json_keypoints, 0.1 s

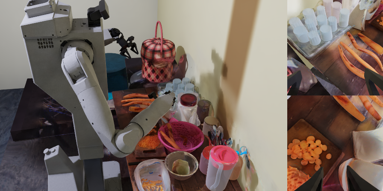R 430 -47 163, -20 54 -82, 80 57 19, 34. L 345 488 287, 57 -58 -58, -71 -71 1, 89. Camera 130 -1532 1316, 12 82 -56, 99 -14 0
{"right": {"points": [453.1, -111.9, 260.8, 408.3, -62.0, 157.8, 451.1, -31.1, 168.1]}, "left": {"points": [276.7, 557.8, 356.2, 306.6, 449.6, 287.2, 383.9, 526.5, 286.2]}}

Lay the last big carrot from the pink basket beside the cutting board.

{"right": {"points": [472.6, -144.0, 250.5, 425.7, -90.4, 150.1, 472.1, -62.7, 158.1]}, "left": {"points": [276.7, 557.6, 356.2, 306.6, 449.5, 287.0, 383.9, 526.4, 286.0]}}
